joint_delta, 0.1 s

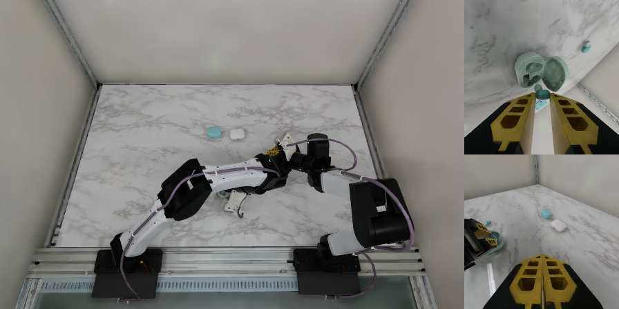R joints 10 85 30 21 -42 -24, 331 -138 110, 51 76 -41, 83 -56 -1, 0. L joints -64 137 109 -86 -36 110, 253 13 52, 39 54 -74, -9 82 56, 19. Camera -164 1 956, 50 -1 -86, -1 -100 1

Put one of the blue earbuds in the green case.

L495481460561494527497
